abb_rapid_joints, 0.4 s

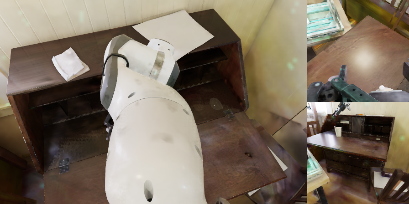R joints 30 16 -20 -103 29 77 22, 411 211 235, -68 29 -68, 32 94 9, 88. Camera 197 69 837, 55 9 -83, 15 -99 0
MoveAbsJ [30.2,15.5,-20.3,-103.1,29.0,76.7,22.4], vmax, fine, tool0;
g_MoveTo 88.2;

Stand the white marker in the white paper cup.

MoveAbsJ [31.7,13.8,-21.7,-105.2,29.0,76.4,23.2], vmax, fine, tool0;
g_MoveTo 87.8;
